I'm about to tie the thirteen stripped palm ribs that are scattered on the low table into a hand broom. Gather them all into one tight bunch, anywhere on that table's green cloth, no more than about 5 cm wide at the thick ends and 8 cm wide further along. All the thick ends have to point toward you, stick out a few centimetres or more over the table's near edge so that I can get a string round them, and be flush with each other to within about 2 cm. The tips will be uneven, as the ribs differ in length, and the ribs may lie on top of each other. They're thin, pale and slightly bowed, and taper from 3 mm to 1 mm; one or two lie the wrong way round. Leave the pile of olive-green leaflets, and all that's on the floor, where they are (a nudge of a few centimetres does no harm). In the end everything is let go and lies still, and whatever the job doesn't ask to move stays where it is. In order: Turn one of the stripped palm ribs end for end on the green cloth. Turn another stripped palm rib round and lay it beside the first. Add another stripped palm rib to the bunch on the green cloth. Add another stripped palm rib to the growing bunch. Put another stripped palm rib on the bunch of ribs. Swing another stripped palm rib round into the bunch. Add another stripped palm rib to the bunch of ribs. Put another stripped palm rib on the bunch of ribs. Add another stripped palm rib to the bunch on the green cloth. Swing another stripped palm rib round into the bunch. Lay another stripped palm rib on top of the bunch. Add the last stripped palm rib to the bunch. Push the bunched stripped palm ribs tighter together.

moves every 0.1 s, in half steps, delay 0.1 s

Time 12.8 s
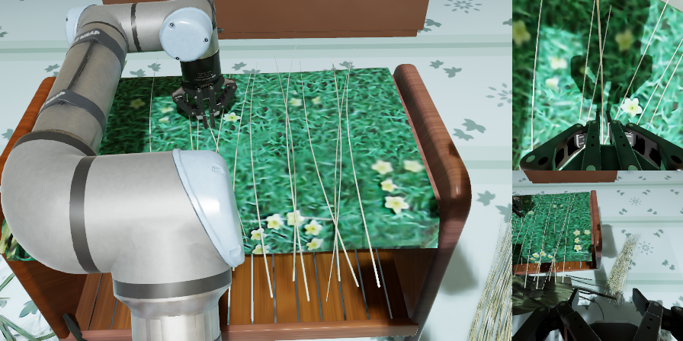C544 R581607344502588547600501495088 L467664453500600499595500530013

L502506502
L502506500
L500506500
L500506500
L500500500
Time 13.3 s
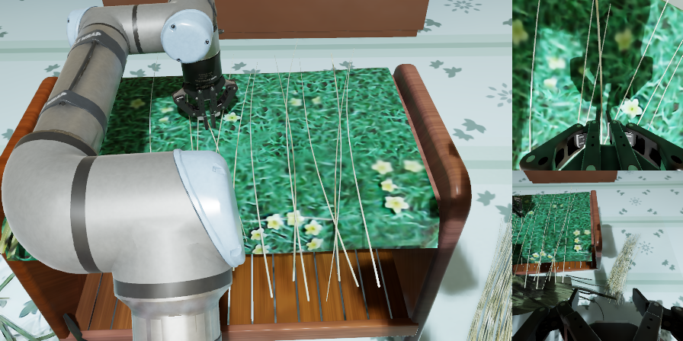C544 R581607344502588547600501495088 L467664453500600500595500530013

hold
L500498500
L500496498
L500494498
L500494500
L500494500
L500496500
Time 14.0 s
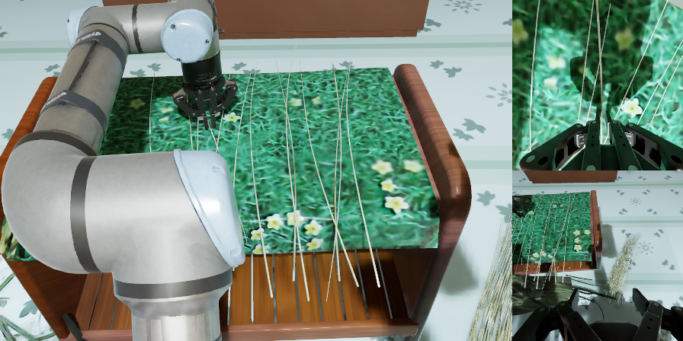C544 R581607344502588547600501495088 L467664453500600499595500530013

hold
hold
L500500500
L500502500
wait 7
L500500500500500500487
L500498500500500500487
L500498500500500500487
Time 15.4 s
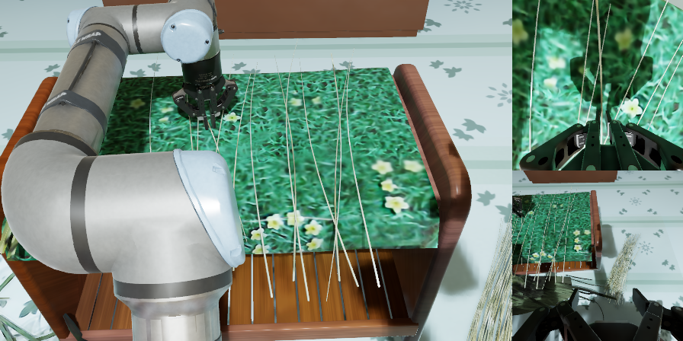C544 R581607344502588547600501495088 L467664453500600500595500530007

hold
L500488500
L500478500
L514454465
L525432430
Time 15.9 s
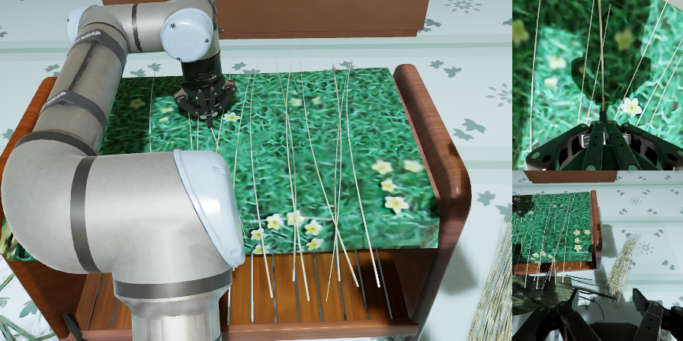C544 R581607344502588547600501495088 L467663453500600499595500530001

L539414397
L548404375
L553400362
L555398356
L543422389
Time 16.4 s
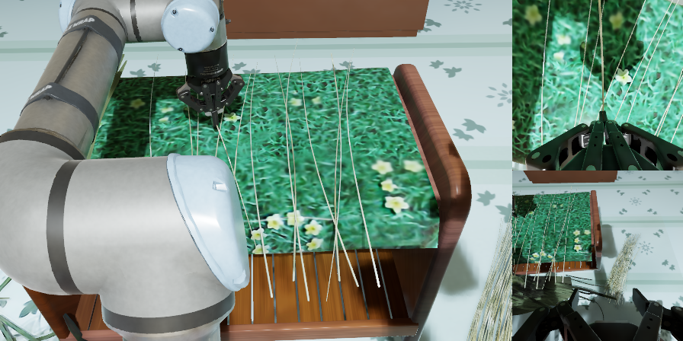C544 R581607344502588547600501495088 L474648434500600500595500530001

L529446422
L517470455
L509484477
L505492488
L504496494
